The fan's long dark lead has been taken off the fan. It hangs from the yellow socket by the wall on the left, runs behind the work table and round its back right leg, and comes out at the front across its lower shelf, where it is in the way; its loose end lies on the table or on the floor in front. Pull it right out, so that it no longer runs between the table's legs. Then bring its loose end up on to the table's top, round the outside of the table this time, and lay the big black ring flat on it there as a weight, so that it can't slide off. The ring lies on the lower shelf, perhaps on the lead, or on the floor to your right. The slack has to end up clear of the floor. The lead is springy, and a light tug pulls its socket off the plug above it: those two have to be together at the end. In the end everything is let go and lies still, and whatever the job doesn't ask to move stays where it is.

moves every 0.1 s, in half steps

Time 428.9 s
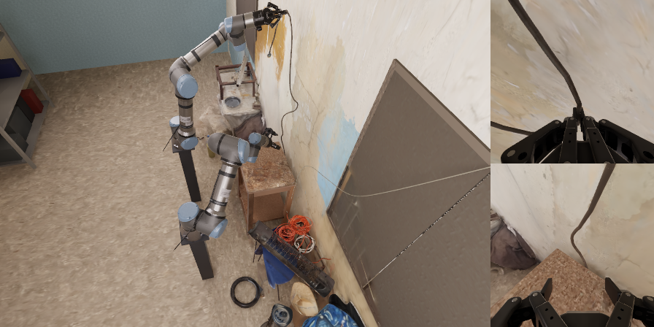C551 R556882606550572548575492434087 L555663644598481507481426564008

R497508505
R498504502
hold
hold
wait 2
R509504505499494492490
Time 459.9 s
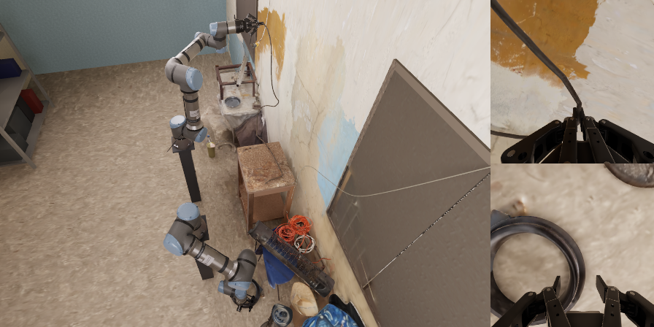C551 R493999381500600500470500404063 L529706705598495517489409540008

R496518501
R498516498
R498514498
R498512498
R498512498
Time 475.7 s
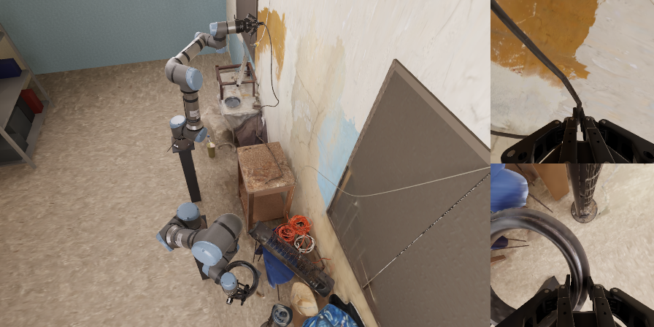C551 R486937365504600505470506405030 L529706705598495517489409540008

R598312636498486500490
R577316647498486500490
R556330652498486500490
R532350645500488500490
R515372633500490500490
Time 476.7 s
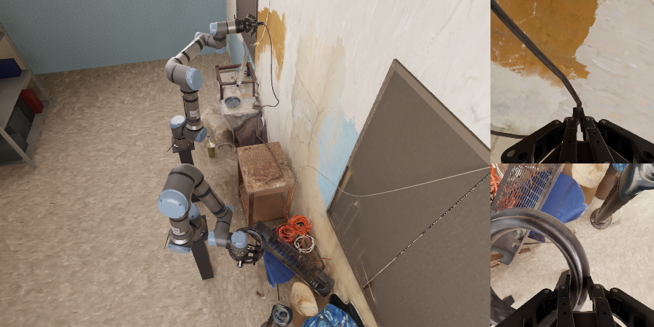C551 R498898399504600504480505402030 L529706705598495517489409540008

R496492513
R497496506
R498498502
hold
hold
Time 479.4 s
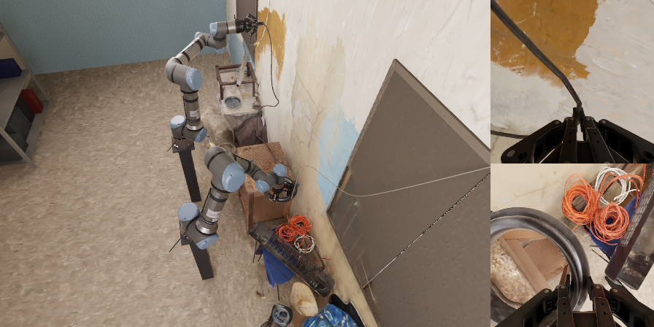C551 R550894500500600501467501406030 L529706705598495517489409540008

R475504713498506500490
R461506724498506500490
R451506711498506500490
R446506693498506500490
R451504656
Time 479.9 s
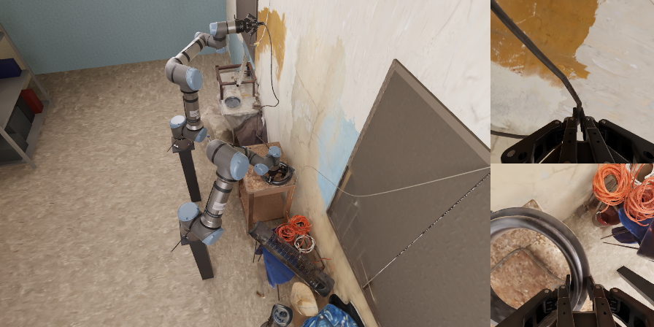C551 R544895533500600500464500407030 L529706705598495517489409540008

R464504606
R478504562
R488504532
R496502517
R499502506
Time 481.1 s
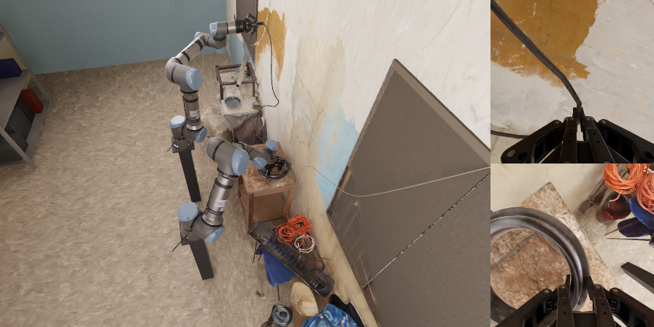C551 R540895544500600500463500407030 L529706705598495517489409540008

hold
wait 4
R500506502
R500516502502500498490
R500522502
R500528500504500497490
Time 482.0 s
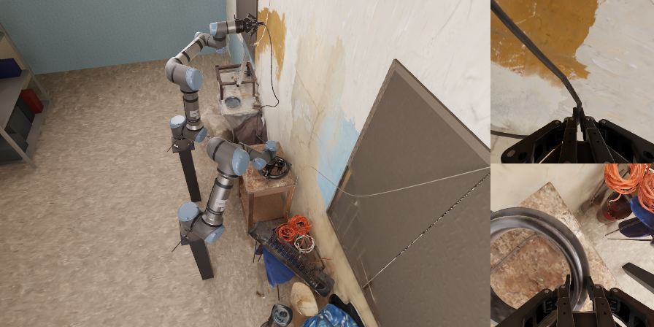C551 R541896544500600500463501407030 L529706705598495517489409540008

R498532500
R498530500
R498530500504500499490
R498528500
R498526500
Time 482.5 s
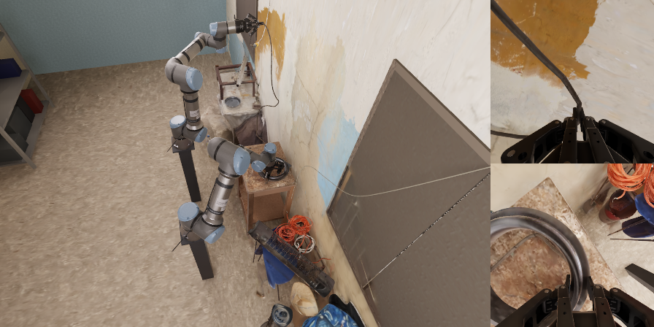C551 R540900544501600502463503407030 L529706705598495517489409540008

R500522498
R500520498
R500518498
R500518498502500500490
R500516498
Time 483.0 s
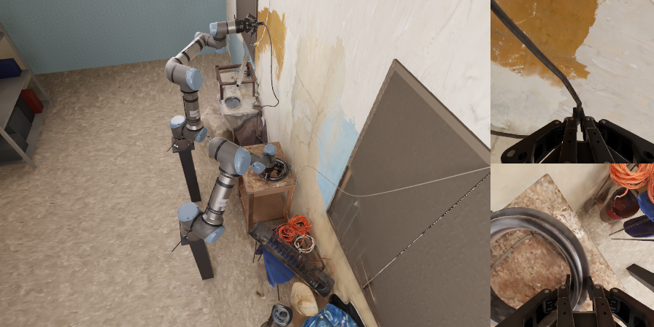C551 R540903544501600503463504407030 L529706705598495517489409540008

R500516498
R500514498
R500514498
R500514498
R500514498
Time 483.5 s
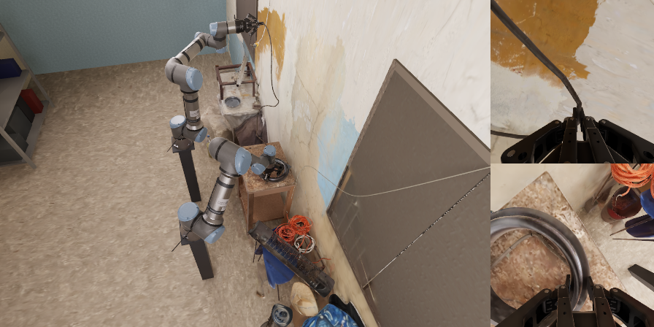C551 R540904544502600504462504407030 L529706705598495517489409540008

R500514498
R500514498
R500512498502500500490
R500512498
R500512498
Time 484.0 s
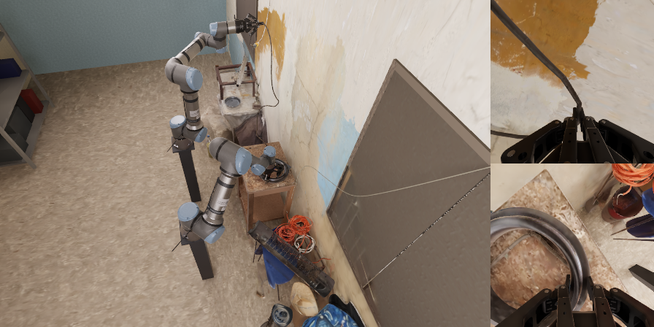C551 R540905544502600505462505407030 L529706705598495517489409540008

R500512498
R500510498
R500508498
R500508498
R500506498
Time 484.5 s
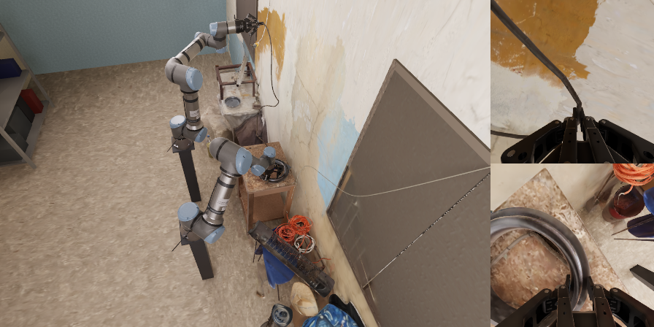C551 R540906544502600505462506407030 L529706705598495517489409540008

R500506498
R500504498
hold
hold
hold
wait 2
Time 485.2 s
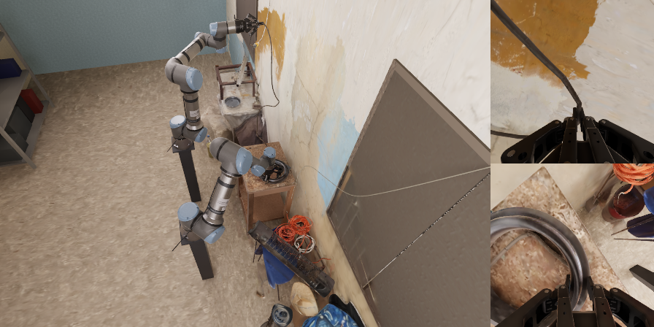C551 R540907544502600505463505407030 L529706705598495517489409540008

R500498500500500500526
R500498500500500500526
R500498500500500500526
R500498500500500500526
R500498500500500500520
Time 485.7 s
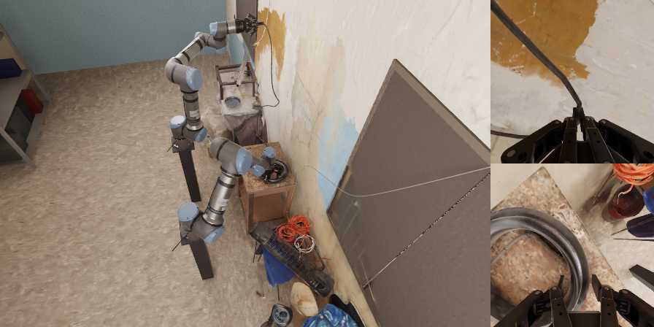C551 R540907543502600505462505407053 L529706705598495517489409540008

R500498500500500500506
hold
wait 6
R498490500
R496478501
R496466501
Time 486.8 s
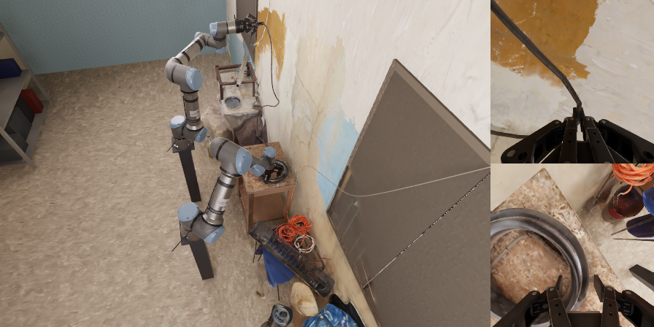C551 R540906543502600505463505407056 L529706705598495517489409540008

R494458499
R494454499
R492452499
R492452499
R492462499
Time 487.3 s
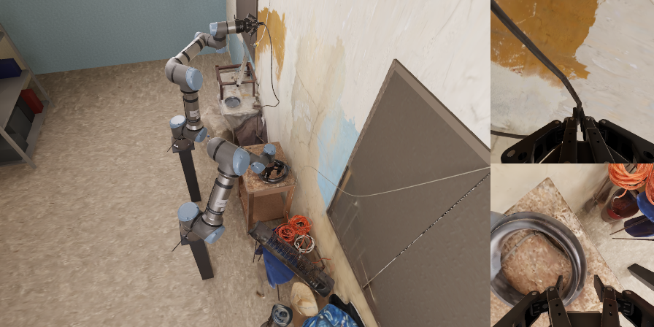C551 R540899543502600505462505407056 L529706705598495517489409540008

R492462499
R492462499
R492458499
R492456499
R492454499
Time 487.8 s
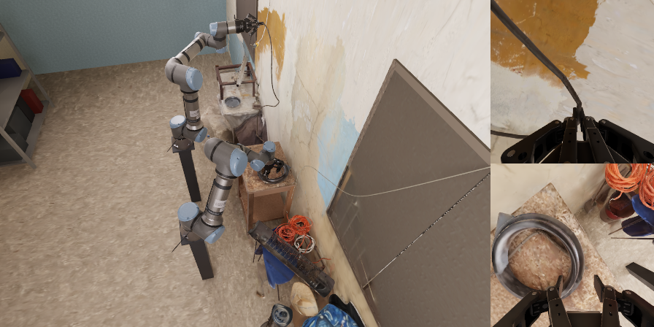C551 R539893543502600505462505407056 L529706705598495517489409540008

R494452501
R494450501
R494460501
R496472501
R496484503
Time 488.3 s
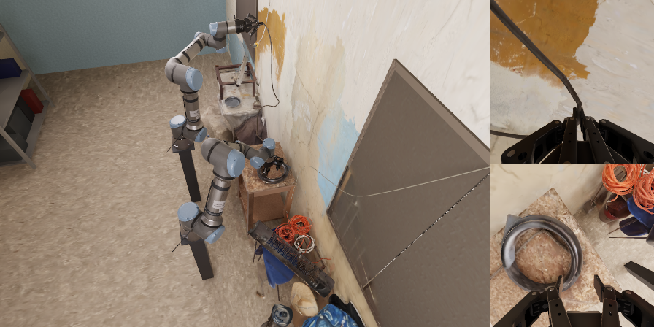C551 R538886543502600505462505407056 L529706705598495517489409540008

R498492502
R498496502
hold
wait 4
L501506504
L506522517504498501493
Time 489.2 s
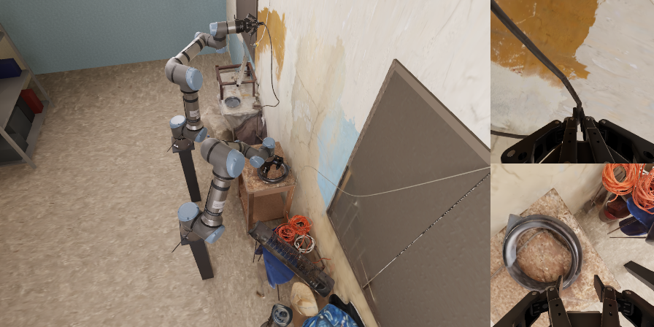C551 R538885543502600505462505407056 L529706705598495517489409540008

L515548538510498503493
L527582565517496506493
L539618591523496509493
L550658614530496514493
L557696631537496517493
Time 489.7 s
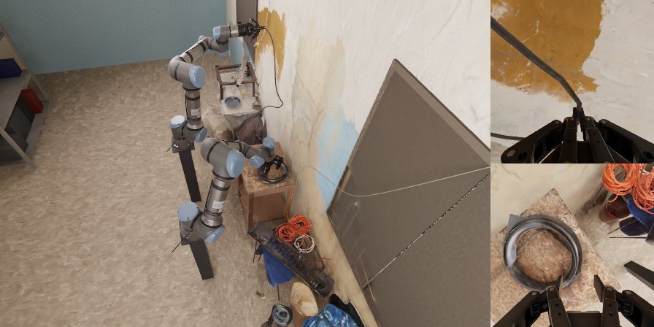C551 R538885543502600505462505407056 L533720715598497518492405530008

L560734643543496520493
L546690613534498515493
L546718613539498517493
L544748613543498518493
L535704588534498515493
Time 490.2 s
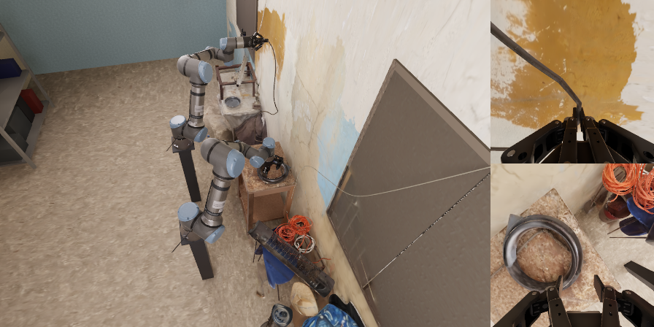C551 R538885543502600505462505407056 L541752734598502520500401510008

L535742592541498518493
L533778590547500522493
L524730569539500519493
L522770568545500522493
L512702545532500516493
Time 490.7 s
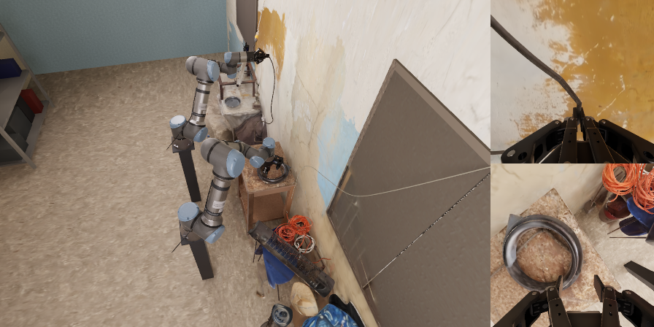C551 R538886543502600505462505407056 L546788746597508521510401488008

L510746541539502519493
L505788534545504522493
L501740524539504519493
L496778513543504522493
L495706505533504518493
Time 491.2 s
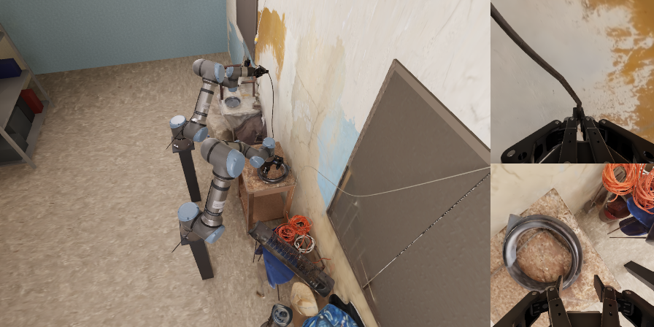C551 R538886543502600505463505407056 L547826751597513522520407468008

L487744494539504521493
L479774479545506522493
L481726478537506519493
L473750463541508520493
L465762448543508522493
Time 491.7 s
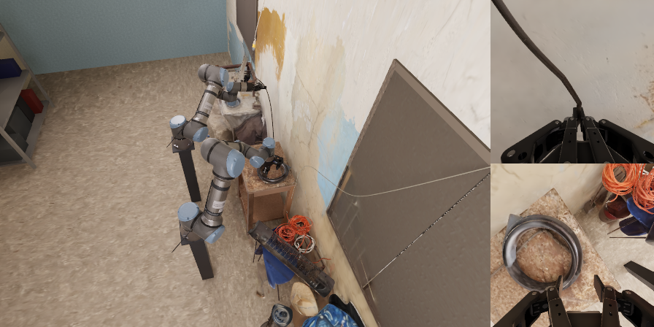C551 R538886543502600505463505407056 L544862748596518522527418449008

L470708456535506517493
L464720442537508519493
L458720431537510519493
L452726420539510521493
L449722412539512521493
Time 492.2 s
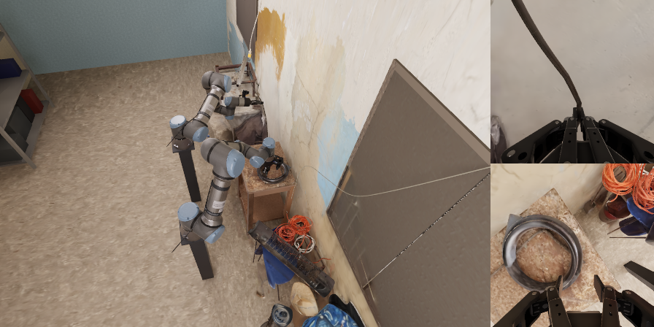C551 R538886543502600505463505407056 L539896739595524522532434433007

L449702410537510519493
L454672418533510518493
L460636429526508514493
L470598448519506509493
L481562464513504506493
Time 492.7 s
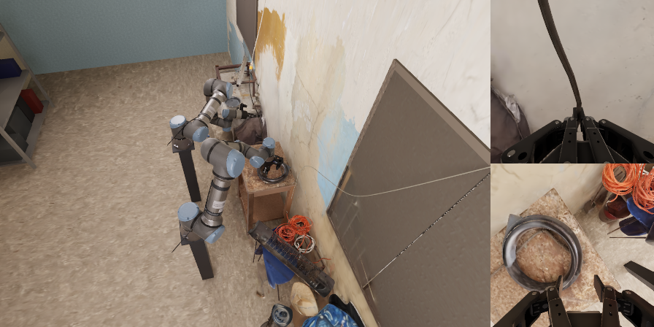C551 R538886543502600505463505407056 L532920728594528521534448421007

L489536479506502503493
L492518489
L495510495
L497506496
L498504498
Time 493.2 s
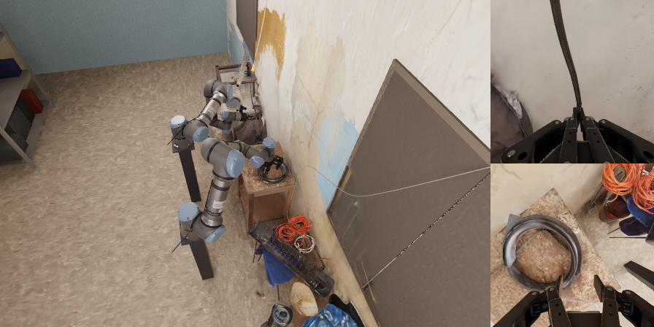C551 R538886543502600505463505407056 L531923726593529521534450420007

hold
hold
hold
hold
hold
L500498500500500500540
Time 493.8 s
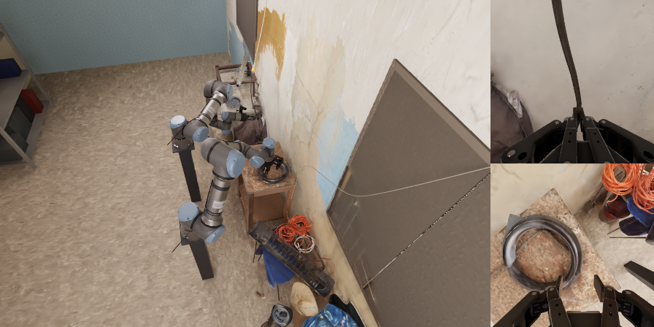C551 R538886543502600505463505407056 L531924726593529521534450420007

L500498500500500500540
L500498500500500500540
L502498502500500500540
L502498502500500500540
L502498502500500500540
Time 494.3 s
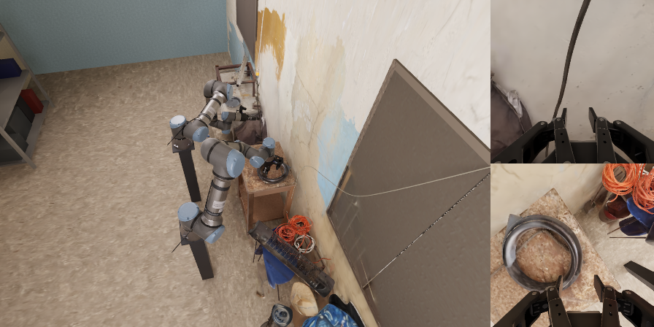C551 R538886543502600505463505407056 L531924726593529521534450420044

L502498502500500500538
L500498502500500500532
L500498500500500500530
L500500500500500500522
L500500500500500500507
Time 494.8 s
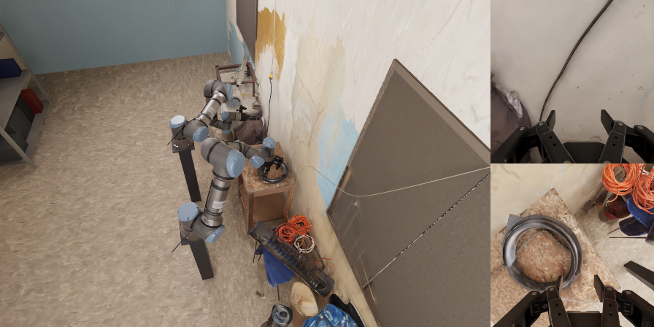C551 R538886543502600505463505407056 L531923726593529521534450420080

hold
hold
hold
hold
hold
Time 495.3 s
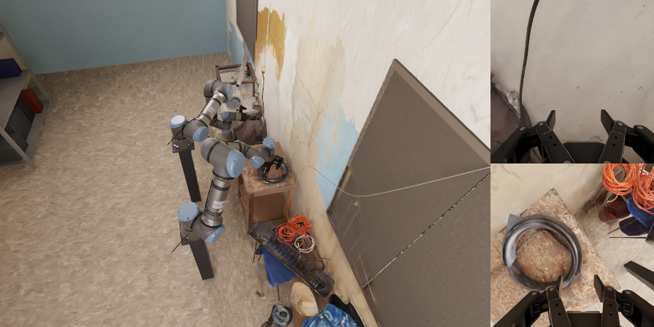C551 R538886543502600505463505407056 L531923726593529521534450420079

hold
hold
hold
hold
hold
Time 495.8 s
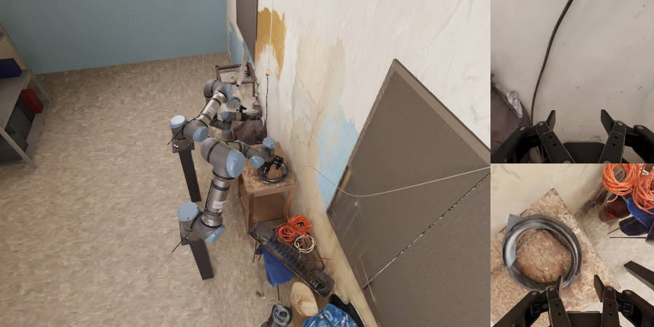C551 R538886543502600505463505407056 L531923726593529521534450420079

hold
hold
hold
hold
L496500501500500502500
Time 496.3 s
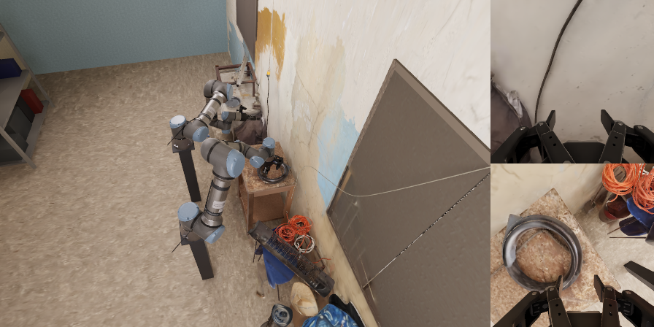C551 R538886543502600505463505407056 L531923726593529521534450420079

L480500505503498508500
L459500510504498514500
L432500516505496523500
L403500514506496531500
L378500505508498539500
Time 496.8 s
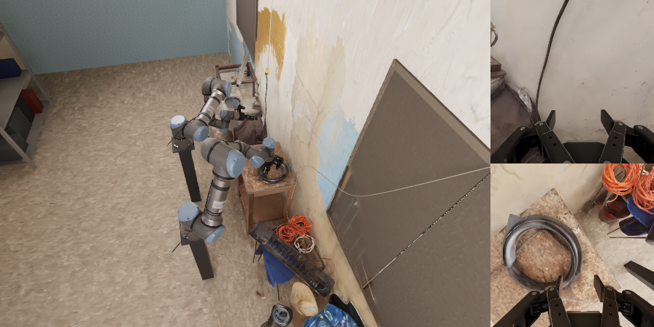C551 R538886543502600505463505407056 L524924727590536523539455420079

L355500490506502546500
L340498468505506550500
L331498445503510552500
L329496421501514550500
L335492402498516547500
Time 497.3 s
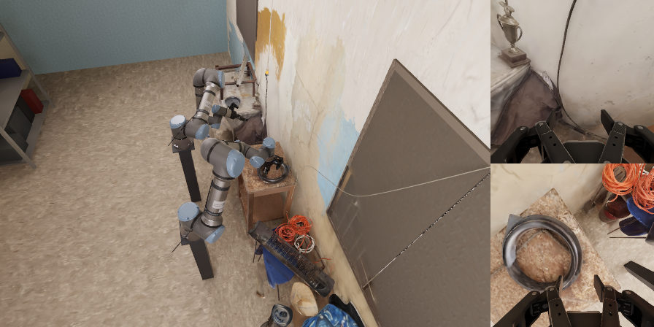C551 R538886543502600505463505407056 L501924722579558522546468418079

L347490388496518541500
L367488385495518535500
L393488396494518527500
L422490416495514519500
L450492444496510513500
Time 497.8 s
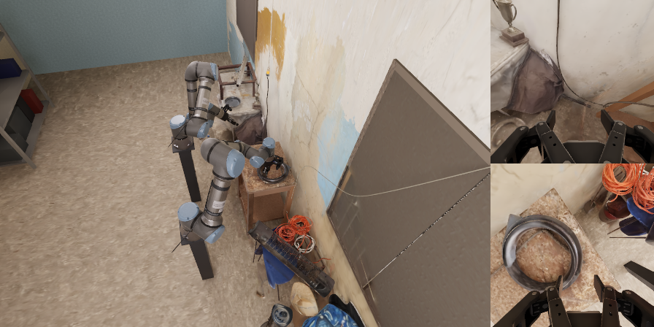C551 R538886543502600505463505407056 L482923707569571514544474414079

L471494468497506506500
L486496484
L493498493
L495498497
hold
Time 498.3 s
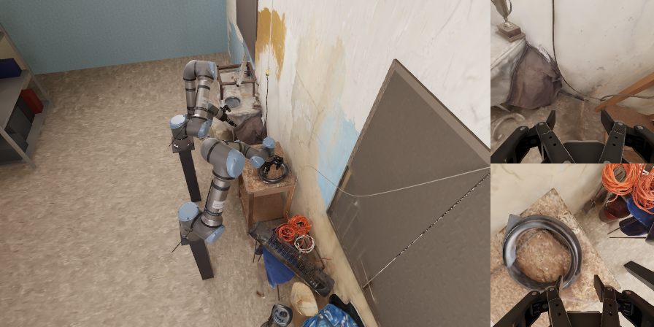C551 R538886543502600505463505407056 L479922703568573511543473414079

hold
hold
hold
hold
hold
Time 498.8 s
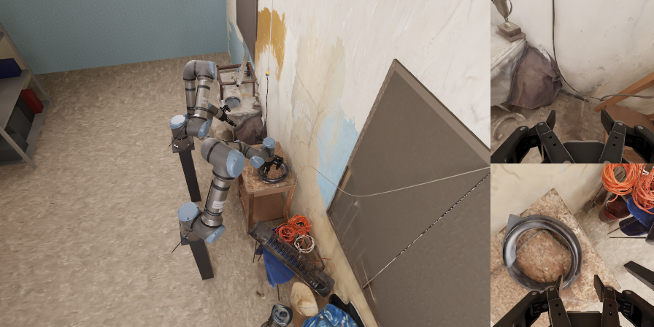C551 R538886543502600505463505407056 L479922703568573512543474414079

hold
hold
hold
hold
hold
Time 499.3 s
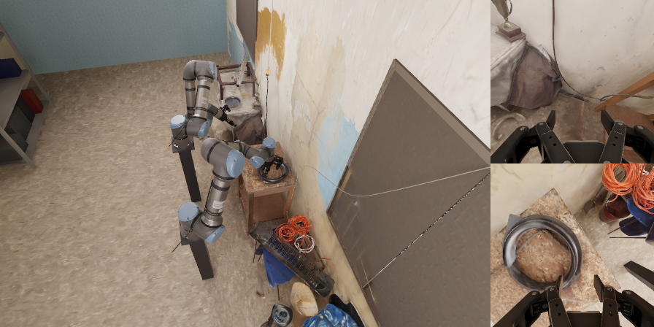C551 R538886543502600505463505407056 L479922703568572512543474414079

hold
hold
hold
hold
hold
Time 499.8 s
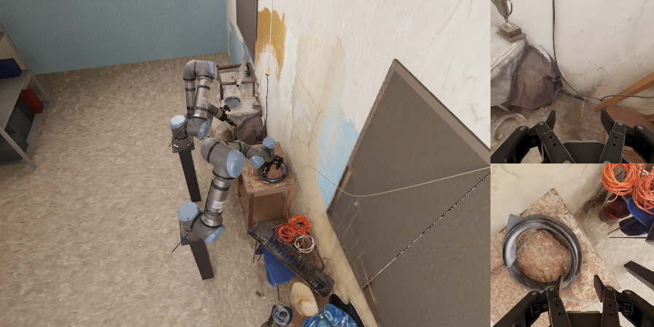C551 R538886543502600505463505407056 L479922704568572512543474414079

done
